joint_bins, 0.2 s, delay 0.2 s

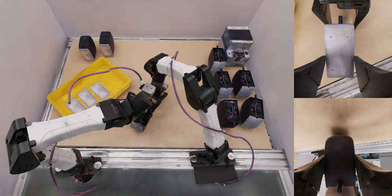R joints 32 128 101 -76 -26 62, 250 -27 63, -43 26 -86, -54 -84 2, 61. L joints -66 82 64 -37 -22 -27, 187 13 146, 56 -32 -76, -52 -85 -2, 60. Camera -117 -5 842, 47 -2 -88, -6 -100 -1

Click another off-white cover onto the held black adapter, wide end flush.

128 128 128 128 128 128 117 128 128 128 128 128 128 116
